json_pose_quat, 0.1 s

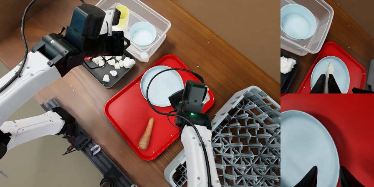R 379 10 71, 38 30 -88, -19 -90 -39, 27. L 346 256 240, 75 -12 -65, 34 -78 53, 6. Camera 142 4 772, 20 18 -96, 70 -72 1
{"right": {"position": [0.379, 0.010, 0.071], "rotation": [0.181, -0.959, 0.132, -0.172], "gripper": 0.027}, "left": {"position": [0.346, 0.256, 0.240], "rotation": [0.187, 0.865, 0.277, 0.375], "gripper": 0.006}}

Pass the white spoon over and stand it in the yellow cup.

{"right": {"position": [0.390, -0.004, 0.069], "rotation": [0.176, -0.953, 0.048, -0.242], "gripper": 0.026}, "left": {"position": [0.367, 0.291, 0.255], "rotation": [0.152, 0.880, 0.234, 0.385], "gripper": 0.001}}
